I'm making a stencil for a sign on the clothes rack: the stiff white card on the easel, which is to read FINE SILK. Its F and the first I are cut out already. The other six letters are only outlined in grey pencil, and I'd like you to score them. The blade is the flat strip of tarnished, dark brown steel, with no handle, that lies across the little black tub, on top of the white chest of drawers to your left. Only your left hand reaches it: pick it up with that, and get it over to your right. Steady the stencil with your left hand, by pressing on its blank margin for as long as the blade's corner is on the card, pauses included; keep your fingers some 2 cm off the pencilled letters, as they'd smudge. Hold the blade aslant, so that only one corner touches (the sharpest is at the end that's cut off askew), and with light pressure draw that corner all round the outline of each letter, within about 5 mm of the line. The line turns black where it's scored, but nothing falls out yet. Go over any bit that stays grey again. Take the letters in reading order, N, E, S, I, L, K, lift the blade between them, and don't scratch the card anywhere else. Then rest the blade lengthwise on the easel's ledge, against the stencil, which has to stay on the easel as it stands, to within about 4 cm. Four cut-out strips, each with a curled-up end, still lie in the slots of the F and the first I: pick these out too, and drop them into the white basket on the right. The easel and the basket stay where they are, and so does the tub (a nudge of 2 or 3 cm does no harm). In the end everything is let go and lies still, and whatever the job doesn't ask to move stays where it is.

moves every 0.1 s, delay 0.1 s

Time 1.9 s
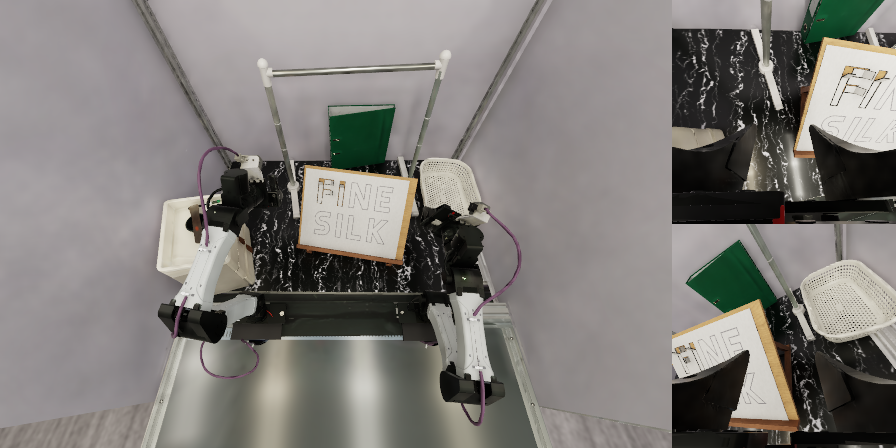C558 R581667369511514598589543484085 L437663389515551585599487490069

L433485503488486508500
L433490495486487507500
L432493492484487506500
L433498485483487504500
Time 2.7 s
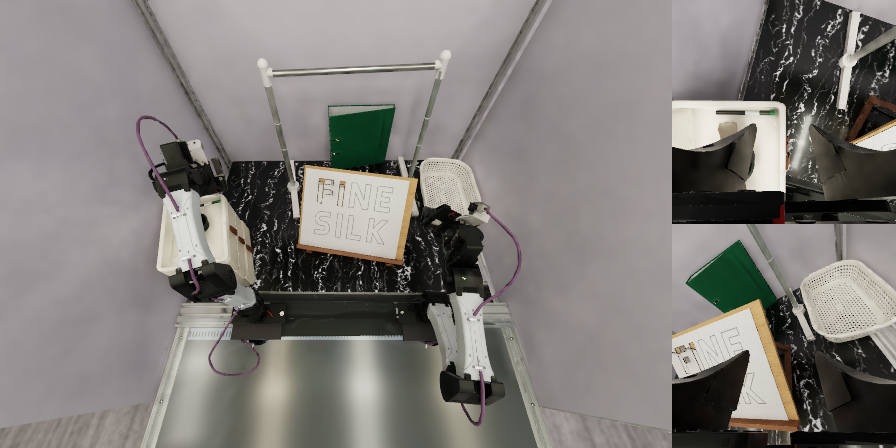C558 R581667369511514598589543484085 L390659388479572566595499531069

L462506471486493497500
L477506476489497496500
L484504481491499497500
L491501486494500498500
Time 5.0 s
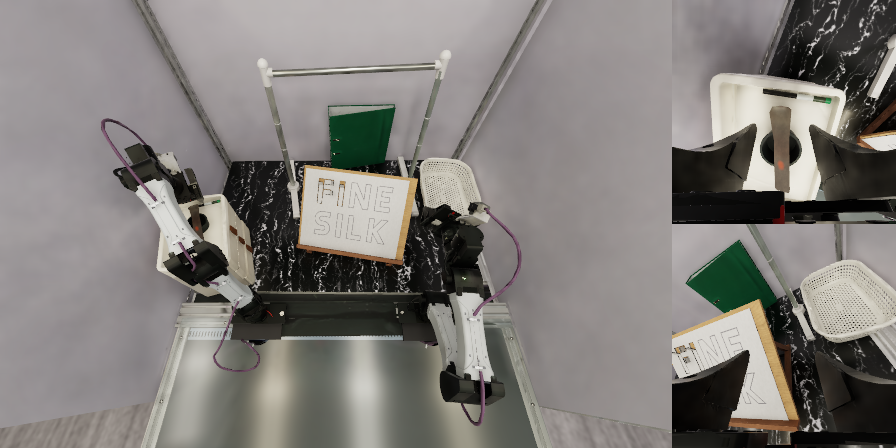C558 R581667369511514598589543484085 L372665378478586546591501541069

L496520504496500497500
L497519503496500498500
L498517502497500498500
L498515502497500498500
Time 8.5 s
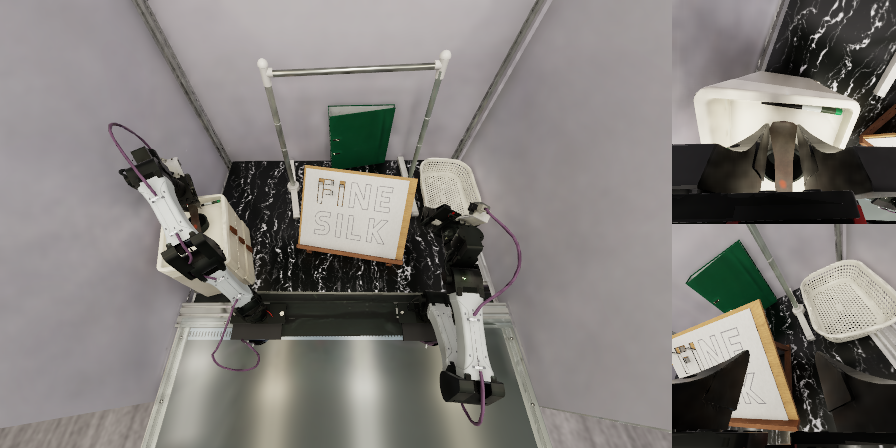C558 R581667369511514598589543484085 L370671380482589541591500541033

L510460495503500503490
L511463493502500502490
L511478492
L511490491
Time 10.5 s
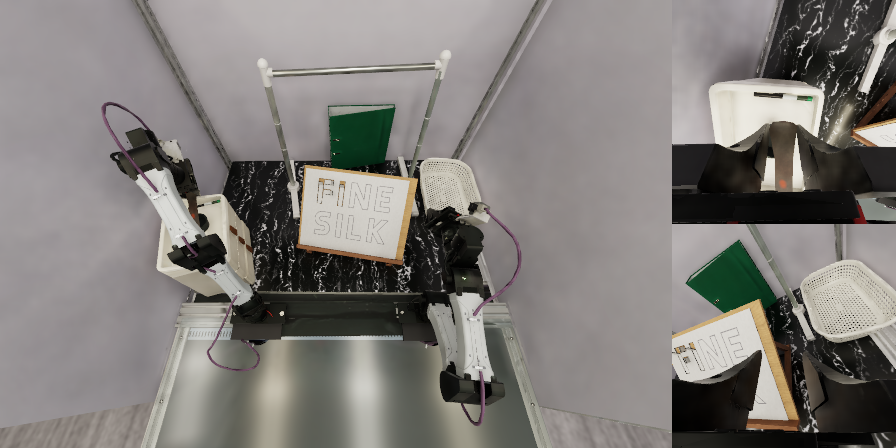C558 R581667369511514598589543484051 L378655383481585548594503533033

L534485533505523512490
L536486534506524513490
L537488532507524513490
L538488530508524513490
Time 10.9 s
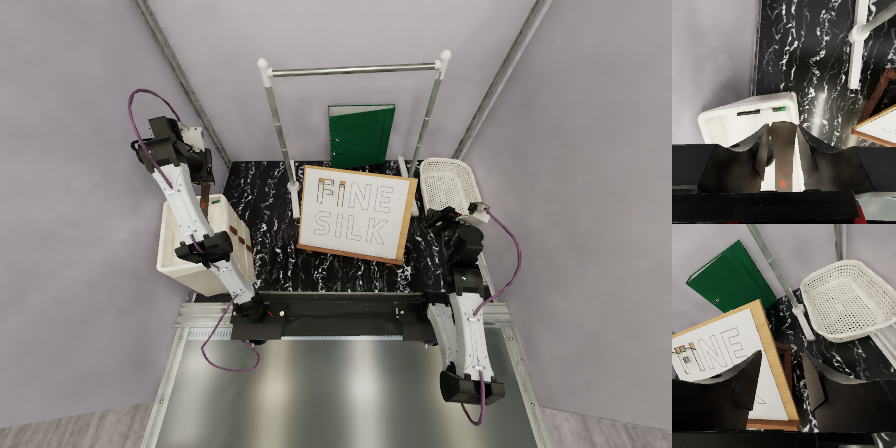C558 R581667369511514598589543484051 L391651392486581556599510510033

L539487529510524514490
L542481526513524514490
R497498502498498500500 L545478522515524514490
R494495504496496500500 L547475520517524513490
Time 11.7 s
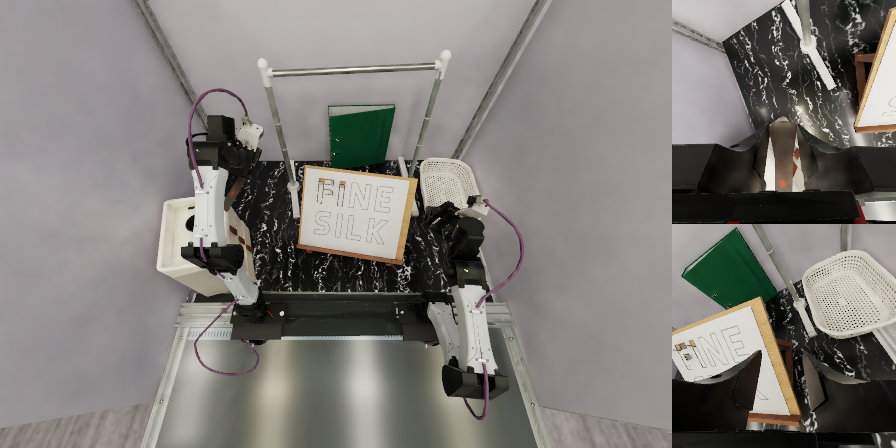C558 R579666371507521597589543484051 L424651403504573568589529464033

R464480517486477501500 L553483510520523510490
R460483515485476501500 L554482507521523509490
R458488512485475501500 L554483503522523508490
R456488509485474502500 L555483501523522507490
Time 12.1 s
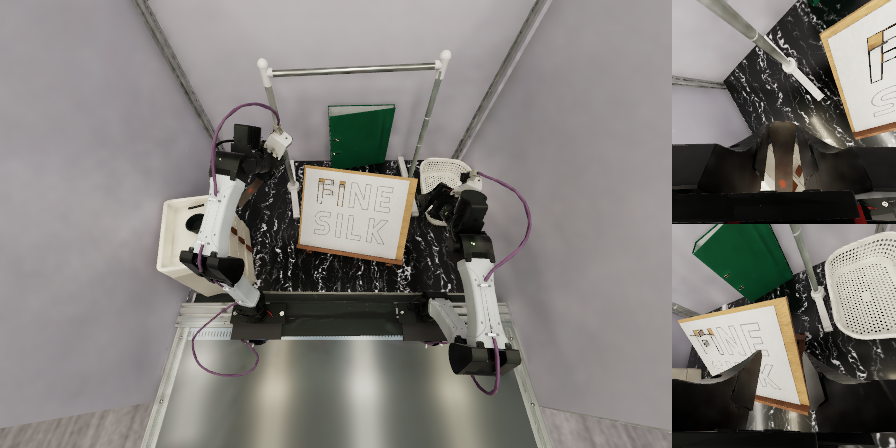C558 R571660379489535593590543494051 L442653403516567572575540447033

R454488508486474502500 L556484497523522507490
R453490506486474503500 L557483494524522506490
R451493503486474503500 L556485490524522505490
R450492500487474504500 L555486486524522503490
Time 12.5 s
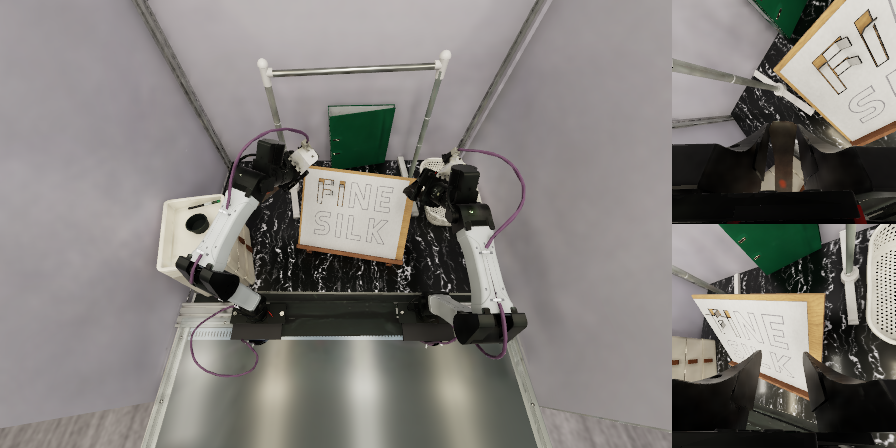C558 R559658385468549581589546507051 L461655399531559574557551436033

R449492497488474504500 L553486482525521502490
R448494496488473504500 L553486479525521501490
R447496492488473505500 L552486474525521499490
R447496490488473505500 L551487471525521498490
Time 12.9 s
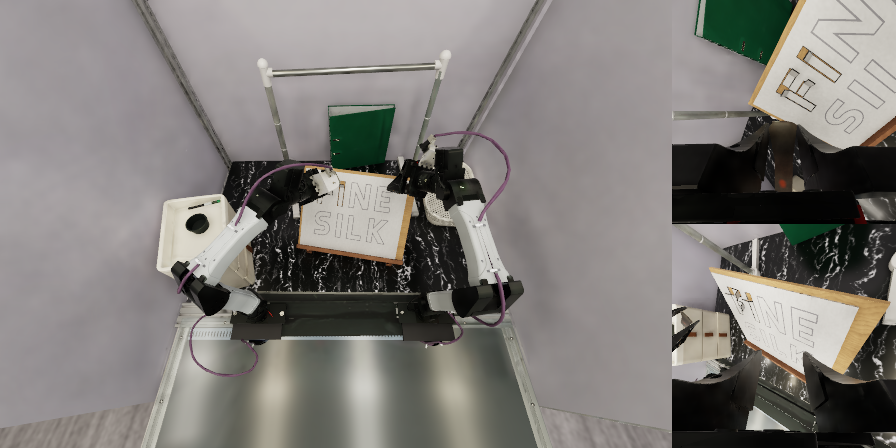C558 R544657388450557565584551520051 L479658390546551572538563432033

R446497486487473505500 L548488467525521497490
R445496484488473505500 L545488464525521496490
R444498480487473506500 L542488460525520495490
R445499476487474506500 L540489456525520493490
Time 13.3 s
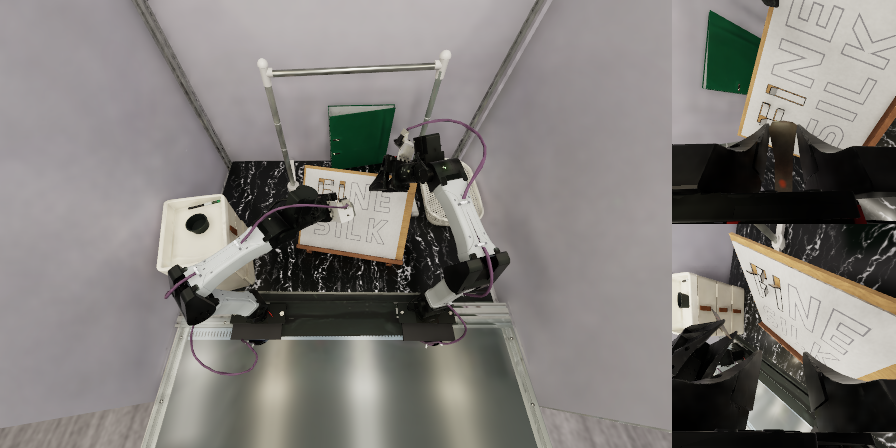C558 R528658388435562544576557532051 L494663376563542565520573435033

R445500472487474506500 L533487461523517492490
R445500469487474506500 L526485468521514491490
R445500465486473506500 L517481480518509491490
R446501462486473506500 L513481485515506491490
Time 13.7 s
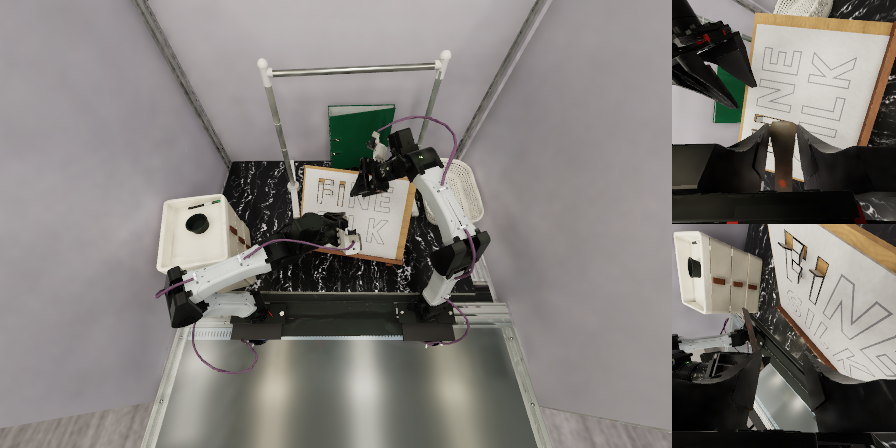C558 R512660383425563521565564540051 L505666362576532556508581443033

R455500463487477505500 L509481490512504492490
R463500465488480505500 L506483492511503493490
R474496470491484504500 L503484497509502494490
R480494475493487505500 L500485500508500494490
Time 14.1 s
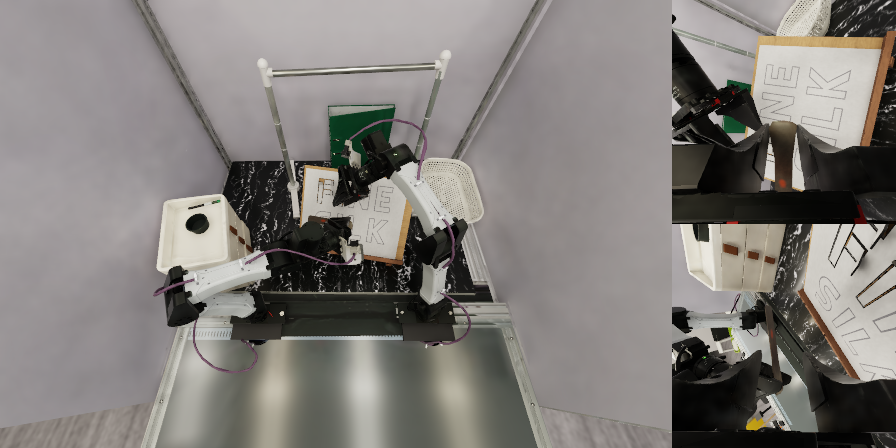C558 R497662376422562498555571544051 L508666357580526553507585448033

R485494479494489504500 L499485502506500495490
R488495481495491504500 L499486502506500495490
R491494485496493504500 L499487501505500495490
R494494487497494503500 L499487501505500495490
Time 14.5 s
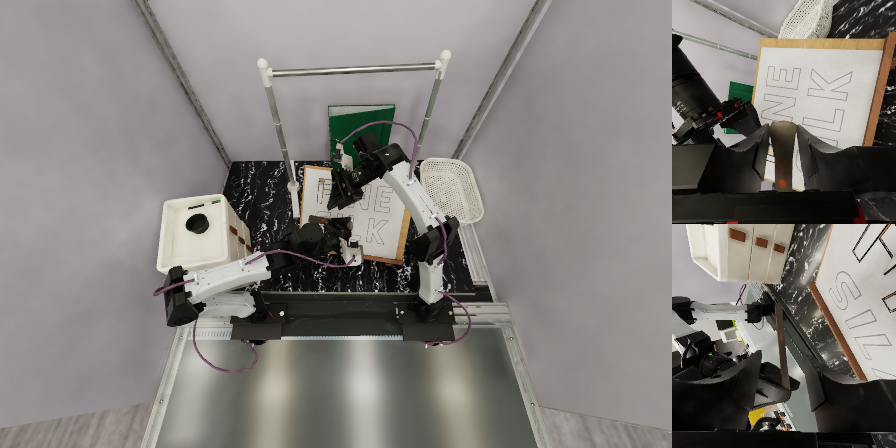C558 R493663373422561490551573545051 L508665357581525553507586449033

R496494488498495503500 L499487501504500495490
R496494489498495503500 L499490501503499497490
R496494490498495503500 L500494501
R496494490498495503500
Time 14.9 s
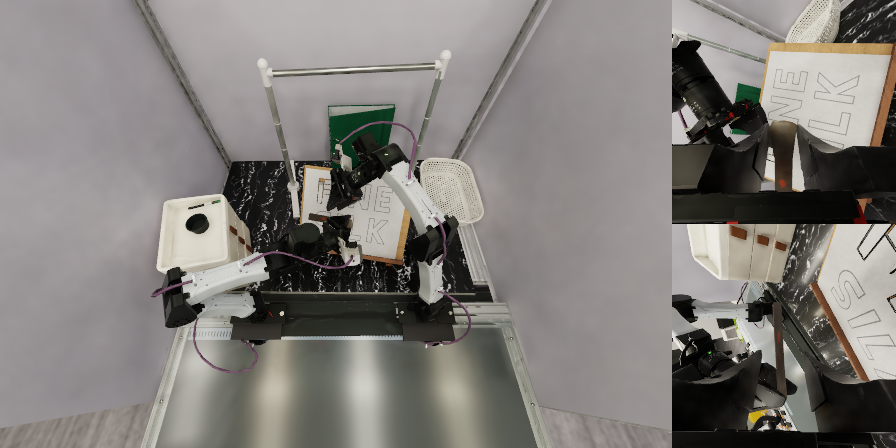C558 R493662372421561489551574545051 L508662357582519554511587453033

R496495491499496503500
R498497493499497502500 L501502500
R499498496 L501502500
L501502500
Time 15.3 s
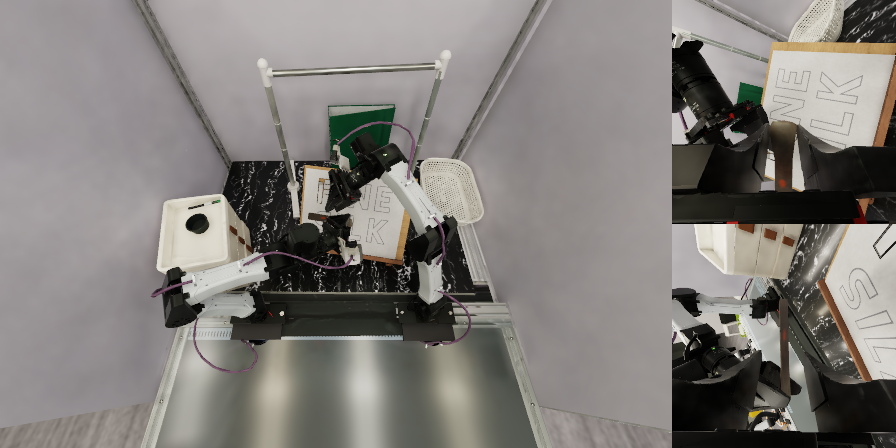C558 R492661370420559485547575546051 L508661357581519555512588453033

L501502500
L501502500
L501502500
L501502500
L501502500
L501502500
hold
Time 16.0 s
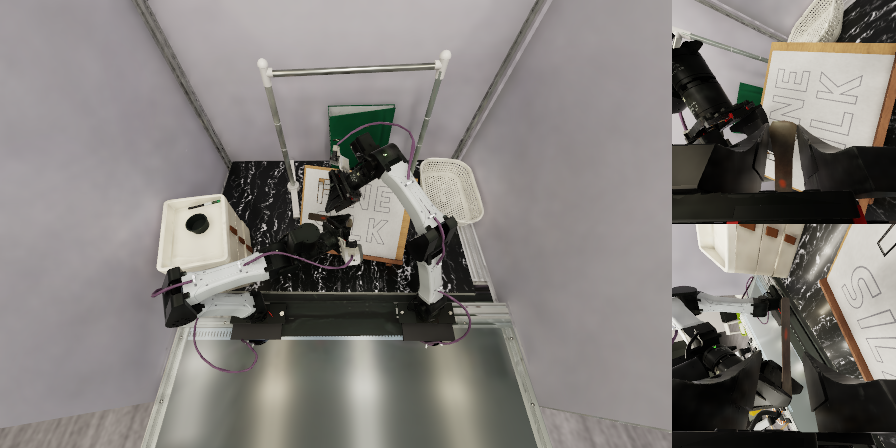C558 R492661369420559485547576546051 L508662357581519555511588453033

hold
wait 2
R498501501503500499491
R496502501506499499491
R491504502510498498493
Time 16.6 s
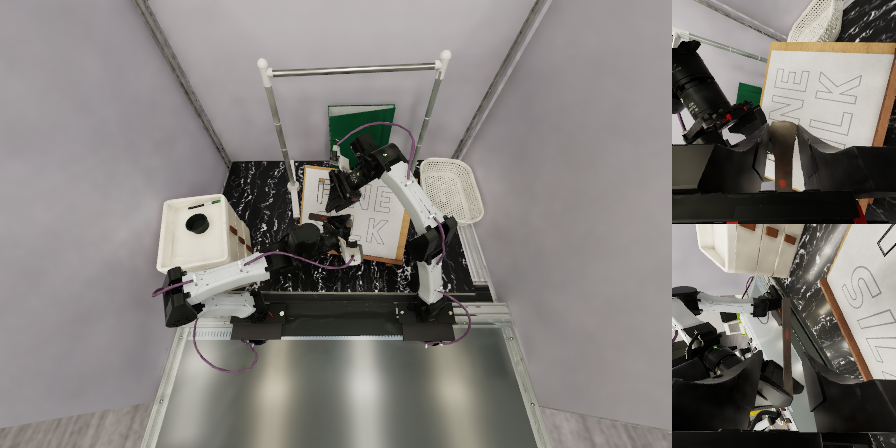C558 R492661369420559484547576546045 L508662357581519555511588453033

R488506503515497496500
R484508505521497495500
R481509508526496494500
R480509510530496494500
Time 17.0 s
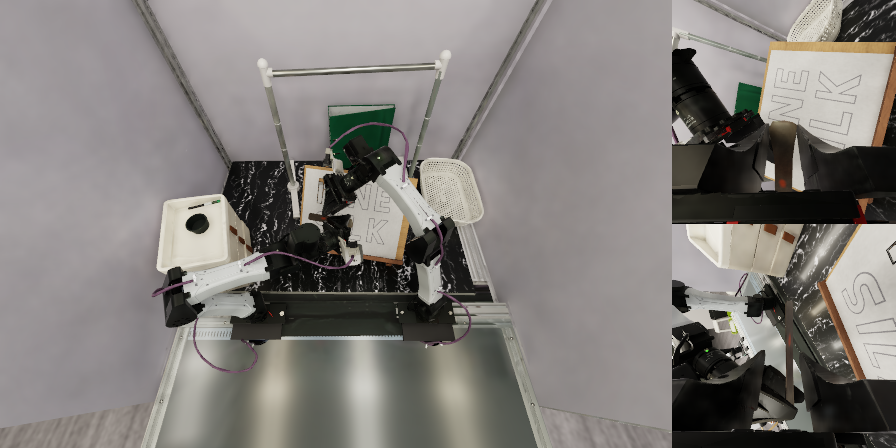C558 R487663367423562486546570555042 L508662357581519555511588453033

R481508512532496494500
R484507513532497495500
R487505514532498495500
R490503515525500497500
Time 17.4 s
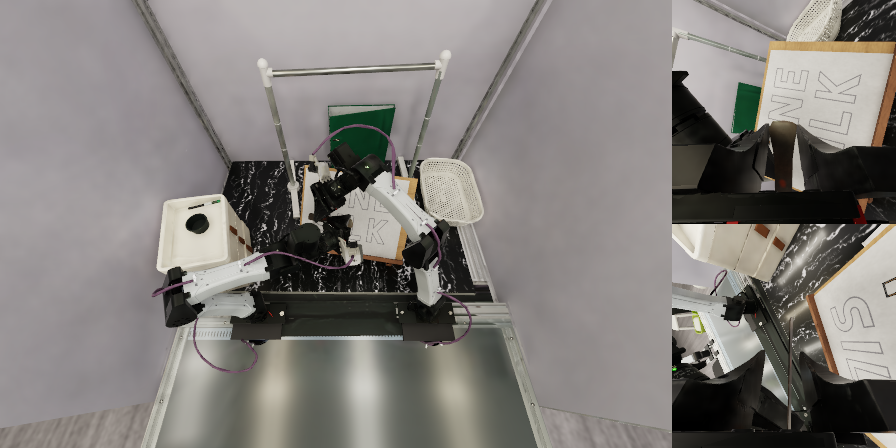C558 R481667366428569495545552573042 L508662357581520555511588453033

R490500515519501499500
R492502514512502500500 L500498501
R492505512509503501500 L500498501
R493506510507503501500 L500498500
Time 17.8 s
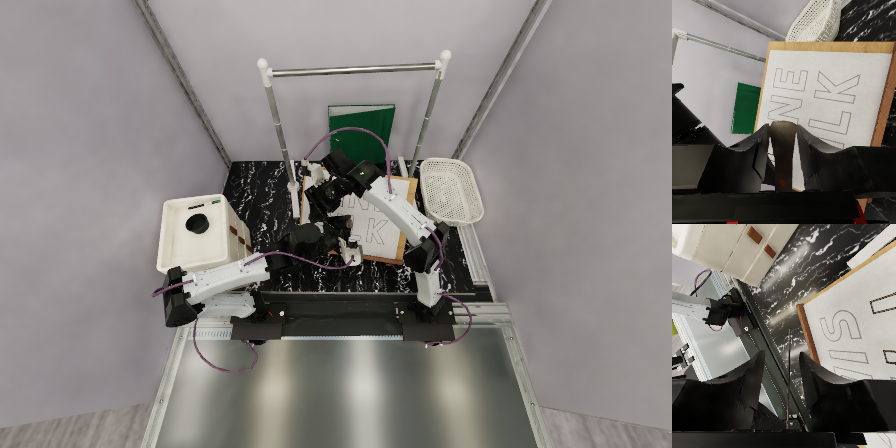C558 R478669368429570503544541580042 L508662357581520555510587453033

R493506508506503501500 L500498500
R494499507506503502500 L500498500
R495496507506503502500 L500498501
R497494507505503502500 L500498501
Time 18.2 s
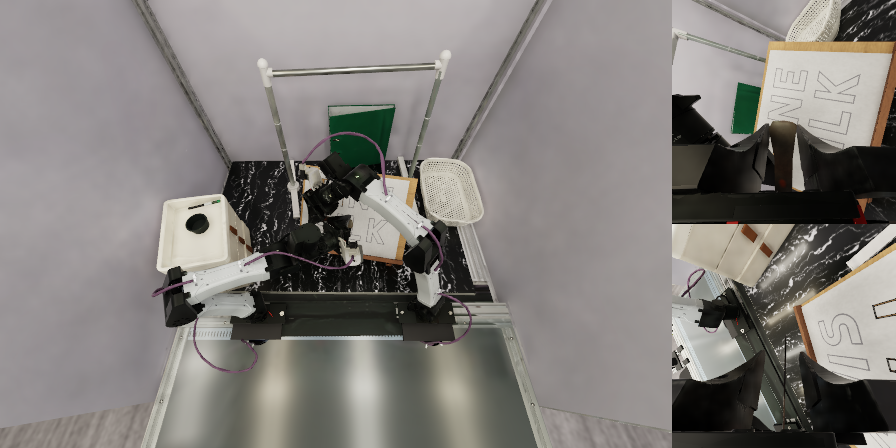C558 R476673368430571503544540580042 L508662357581520555510587453033

R498494506505503502500 L500498500
R499494506505503502500 L500498500
R499494506505503501500
R500494506504503501500
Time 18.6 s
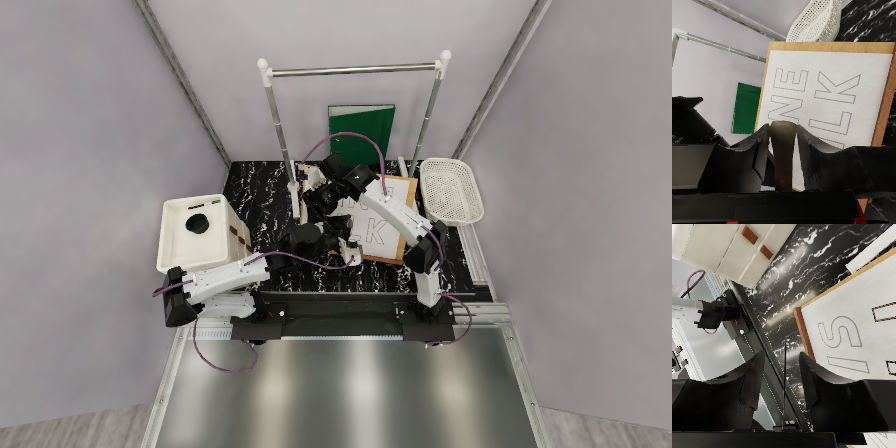C558 R475673369429571504544539581042 L508662357581520555510588453033

R500493505504503501500
R500493505504503502500
R500493503503502502500
R500495502
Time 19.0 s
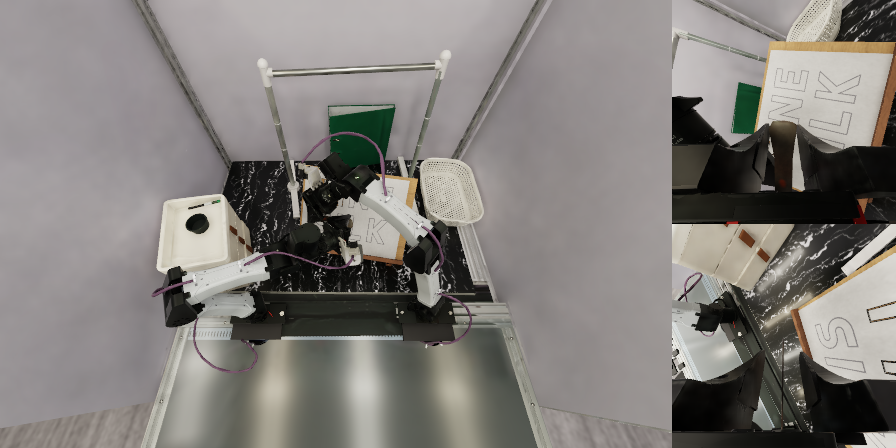C558 R475672370429570507545537581042 L508662357581520555511588453033

R500498501
R499503500
R500504500
R500504500
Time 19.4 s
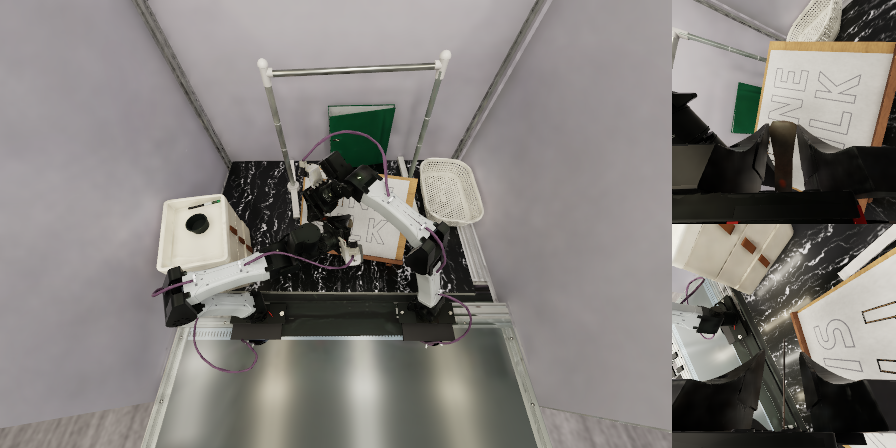C558 R475671370428569509545537581042 L508662357581520555511588453033

R500504500
R500503500
R500503500
R500503500
R500503500
R500503500
R500503500
R500503499
R500503499
R500503500
R500503500
R500502500
R500504499499500499460
R501505498499500499460
R501505498500500499472
R501504499
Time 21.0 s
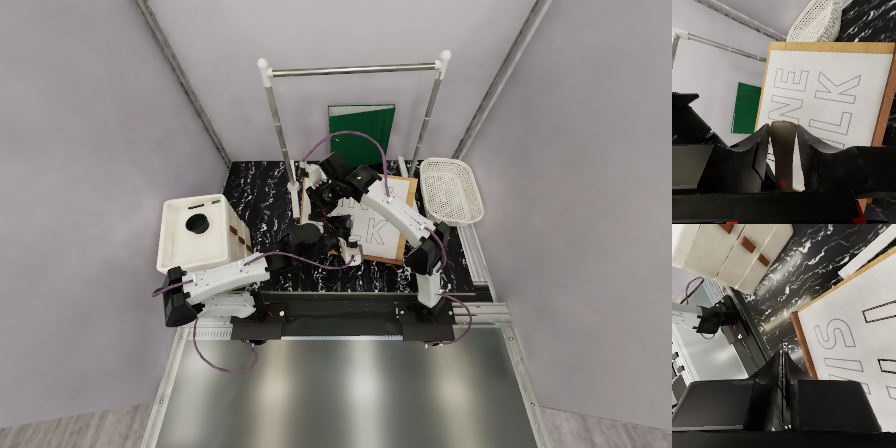C558 R475671370428569509546537581002 L508662357581520555511587452033

R501502499
L500497501
L500496501
L500497501
L500496501
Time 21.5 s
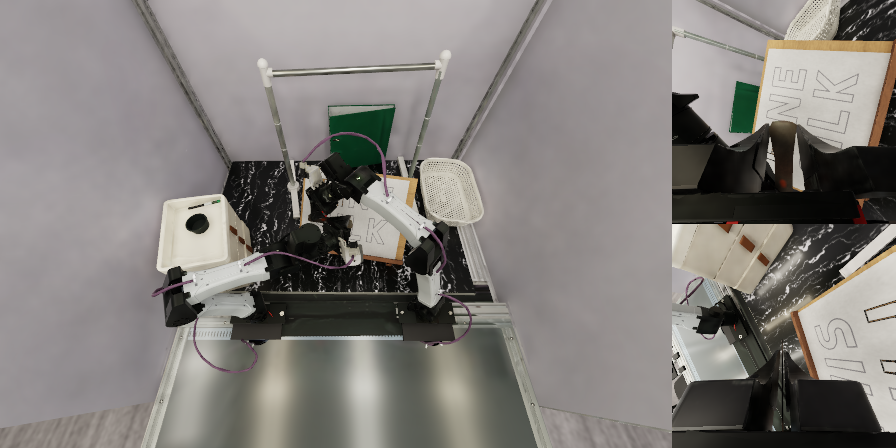C558 R475672370428569508546538580002 L508663357581521555510587452033

L500497501
L500496501
L500497501
L500497501
L500497500
L501497500
L501497500
L501497500
L501497500
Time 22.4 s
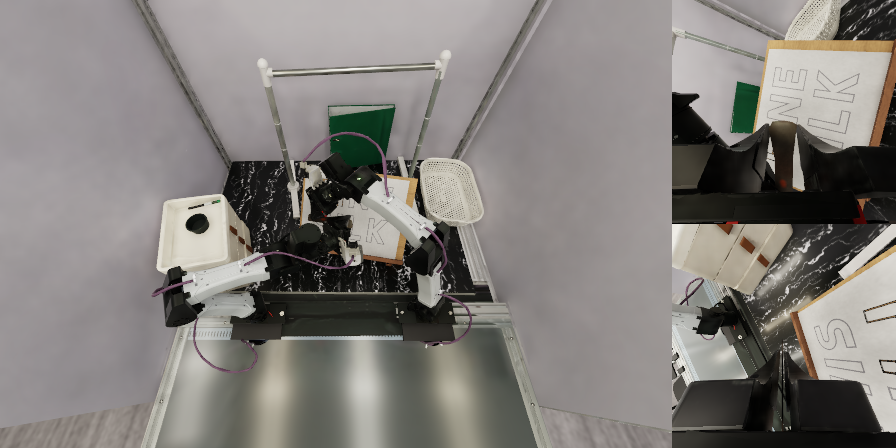C558 R475672370428569509546537581002 L508663357581521555510587452033

R501501499 L501498500
R501502499
R500502498
R500502498 L500499500500501499517
R500502498 L500499500500501499517
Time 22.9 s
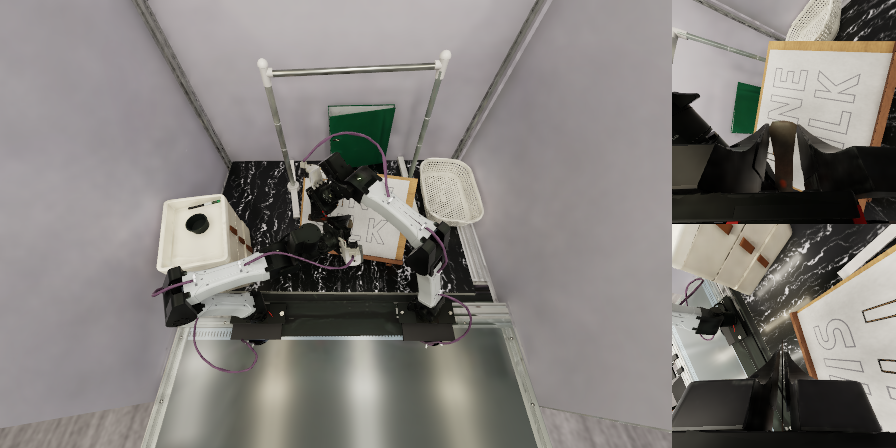C558 R475671370428569509546537581002 L508662357581520555510587453033

R500502499 L500499499500501499516
L499505499
R499497502 L498506499
R499497503 L498505499
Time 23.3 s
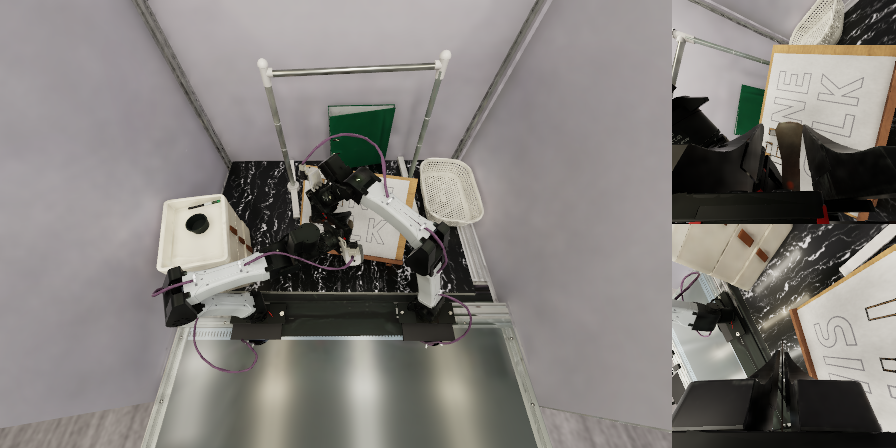C558 R476673369430571508545535582002 L509661357582518554511588454049

R498497503 L498506499
R498497503 L492504495
R498497503 L486503491
R498497503 L480502487
R499497503 L476503485
R503497506500503500498 L475507486498498504500
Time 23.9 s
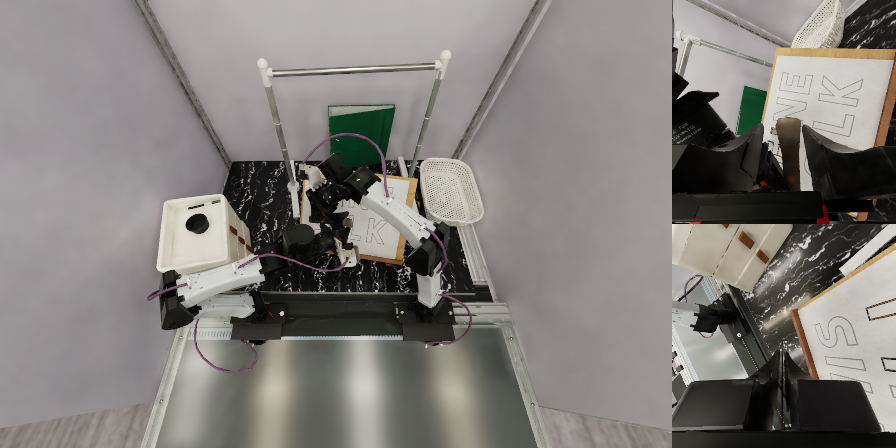C558 R476672369429570509546536581002 L506658355584514553514588455049

R507497510500505499498 L476514486497498506500
R514495516500510498498 L482530496493496510500
R519492521500514497498 L487541507489494513500
R528490527500520495498 L489546522485491513500
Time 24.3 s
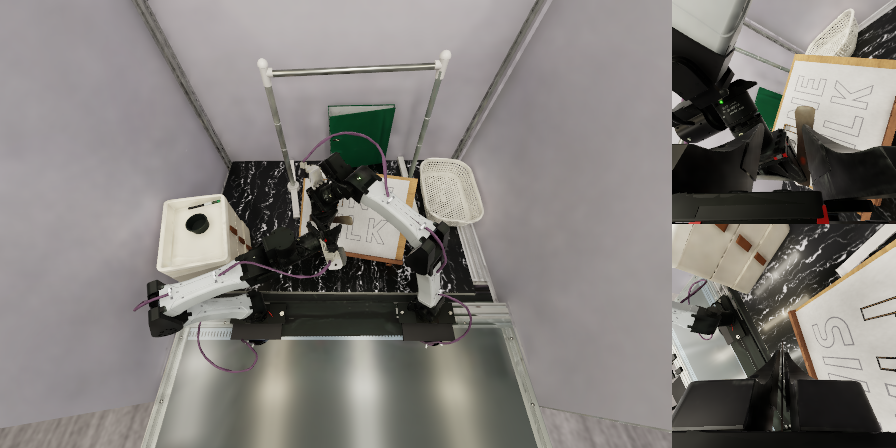C558 R477672371430570511549536580002 L499649351584504554522588458049

R533489531500524494498 L487545531481489511500
R536491531500526493498 L482540541477487507500
R538495530499528492498 L480533543475487503500
R539499527499528492498 L478528542473487499500
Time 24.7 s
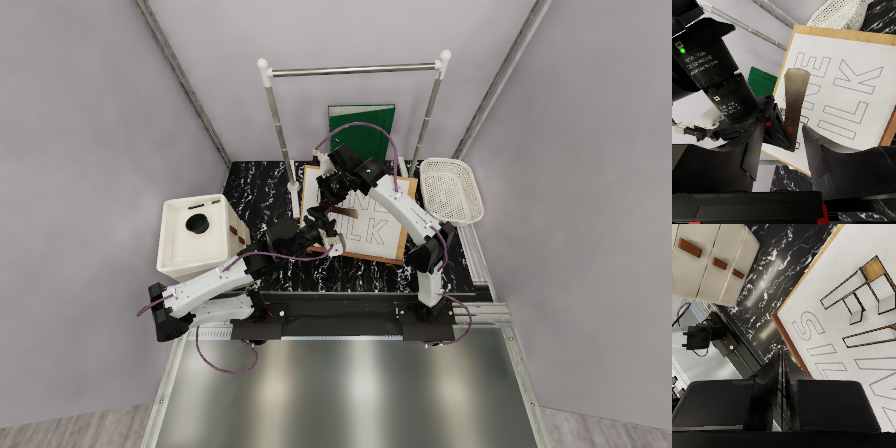C558 R485668380436573526565532569002 L494654363576513563526584452049

R539500526499529492498 L479529539471488497500
R539500523500529492498 L480532535469490496500
R539497521502529493498 L480533532468491495500
R538496518503530493498 L480534528468491493500
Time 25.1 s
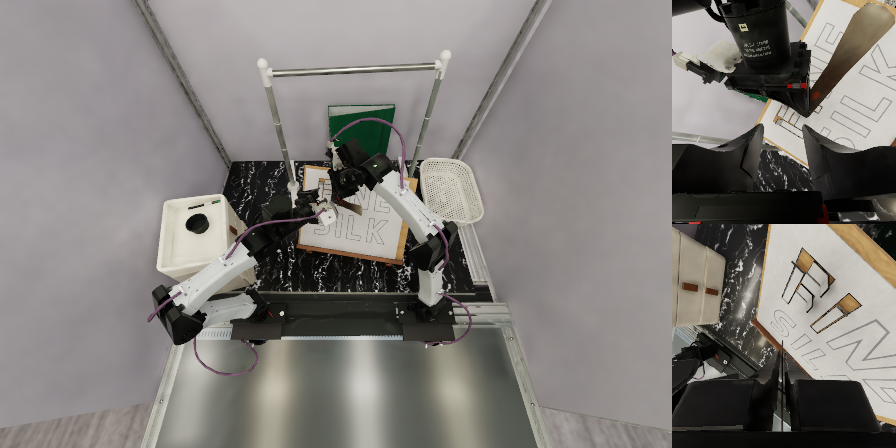C558 R495669388450577539582527550002 L485654378567518572541572444049

R538494515504530494498 L480535524467492492500
R538493511506530494498 L481535521467492490500
R539492507507530494498 L482534519467493489500
R538491503509531495498 L485533515466494488500
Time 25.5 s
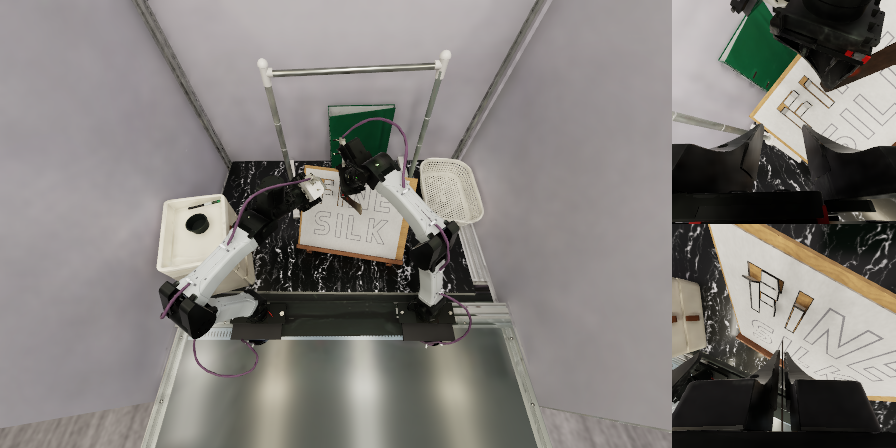C558 R503670393467579551594520529002 L477656390561525575556554437049

R534488501511530495498 L487532512466495487500
R527487496514529496498 L489531509466495486500
R519485493517528496498 L491531507465495485500
R512488502516525497498 L494531504465496485500
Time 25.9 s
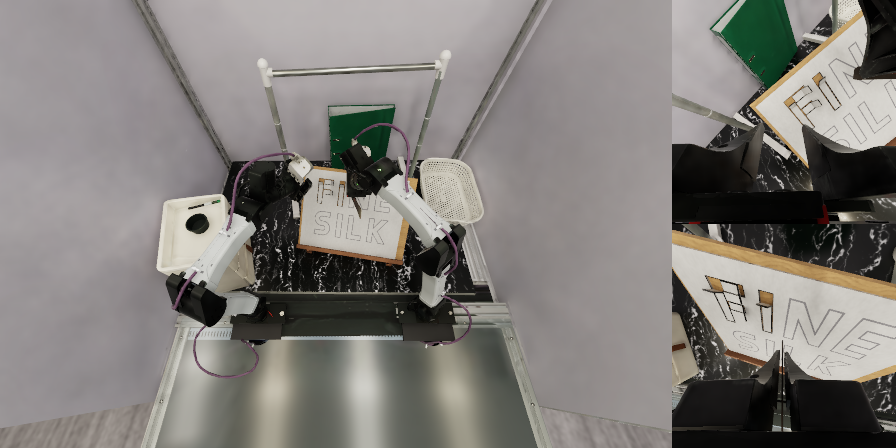C558 R512671393486578562599513506002 L471657398560530574567532433049

R508489513516523499498 L496530502465497484500
R507491523513519500498 L499529498464498483500
R506495527509515500498 L501528496464499483500
R502499524506511499498 L505526494464500483500
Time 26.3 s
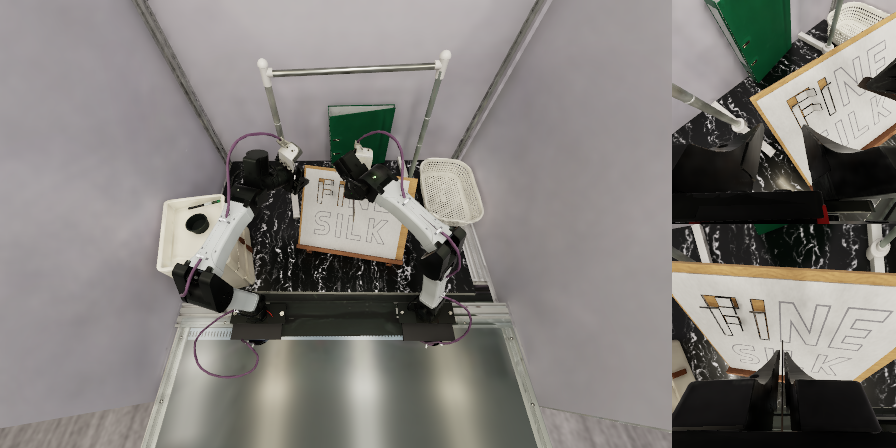C558 R512669393498571570599511491002 L467658403562535570574506433049

R503497521505508500498 L508525491464501482500
R505495515505507500498 L511526489463502482500
R507492512505506500498 L513525488463502482500
R506491510505506500498 L514531495467502486500
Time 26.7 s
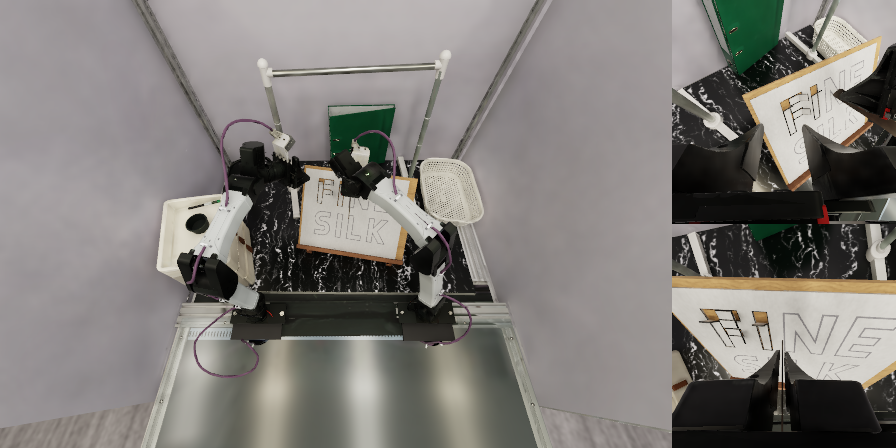C558 R511671398501571571599511488002 L468658405568538563573479434049

R506492509505505499498 L513537500471502490500
R507494507504505499498 L511540503477502494500
R508494506504505499498 L508538504481502497500
R507494506504505499498 L505531502486501498500
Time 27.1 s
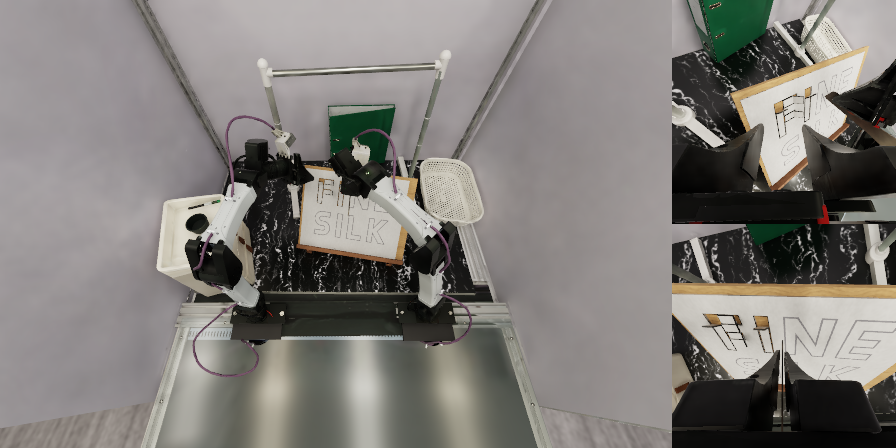C558 R511671399501570571599511487002 L471664408572541556569461439049

R507494506504505499498 L504524502489501499500
R506494505504504499498 L503521501491501499500
R504495504503503500498 L503522499490501500500
R502497502 L503521498490501500500
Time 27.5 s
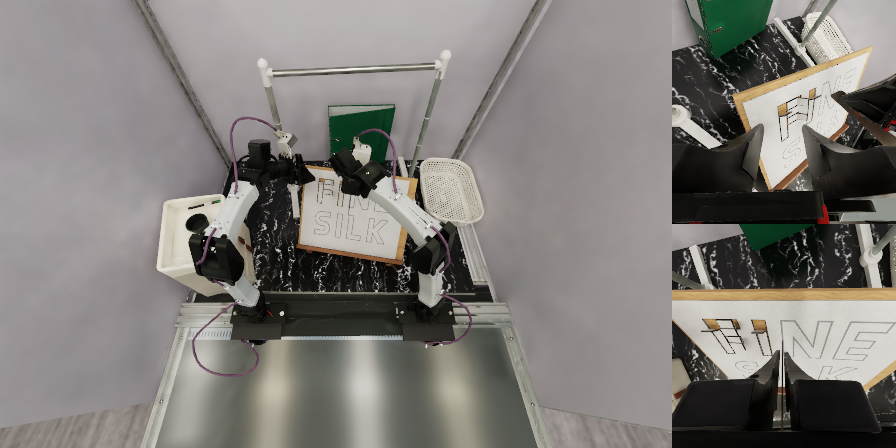C558 R512670400504568573598511485002 L472667410573541555568459439049

R501498501 L502521496490501500500
L502519495490501500500
L502519494490501500500
L502520494489501500500
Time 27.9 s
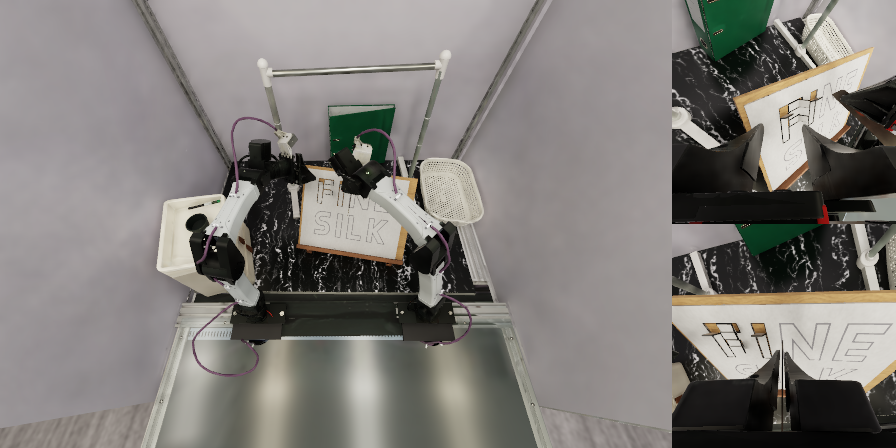C558 R512669400505567574598511483002 L472667411573541555568460439049

L502519494489501500500
L501516493491501501500
L500510493493500501500
L500503494497500500500
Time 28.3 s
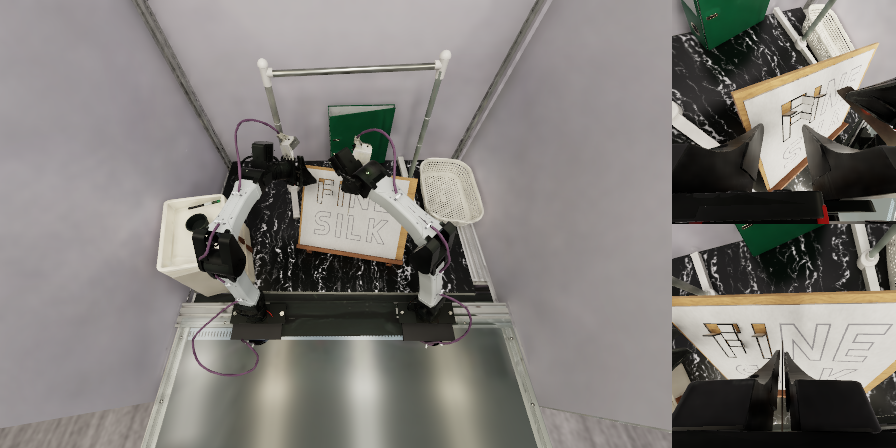C558 R512669400505567574598511483002 L473672410573545551568455442049

L500499496
L500497498
L500497498
L500497499
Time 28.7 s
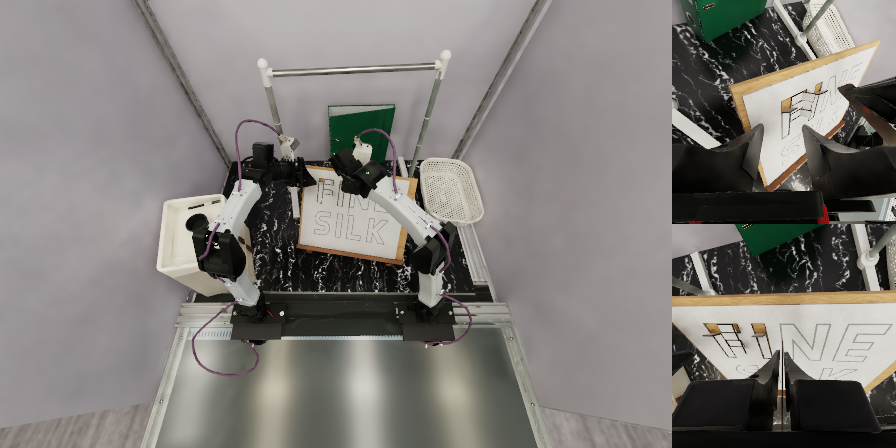C558 R512669400505567574598511483002 L472673410573546550568454443049

L500497499
L500497499
L500498499
L500498499
L500498499
L500498499
